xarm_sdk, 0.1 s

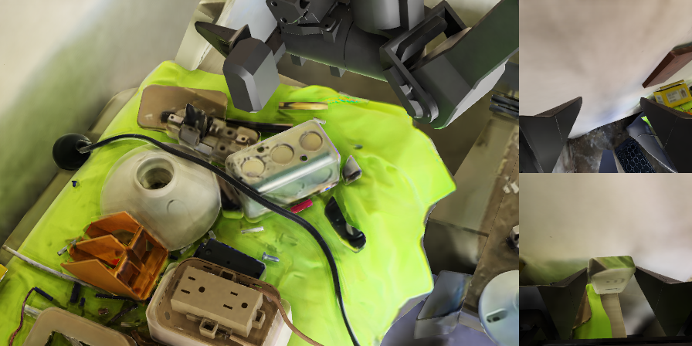R 515 -352 91, 94 29 -20, 30 -95 0, 66. L 347 405 292, 78 2 -62, 1 -100 -2, 86. Camera 9 51 806, 40 -35 -84, -68 -74 -2
right.set_servo_cartesian([514.9, -352.4, 91.4, 179.0, -78.5, 18.2])
right.set_gripper_position(653)
left.set_servo_cartesian([347.0, 405.2, 292.2, -178.3, -51.4, -0.9])
left.set_gripper_position(850)

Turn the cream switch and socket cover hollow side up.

right.set_servo_cartesian([495.2, -359.4, 71.3, 179.6, -63.0, 17.8])
right.set_gripper_position(630)
left.set_servo_cartesian([347.0, 405.4, 292.4, -178.3, -51.4, -0.8])
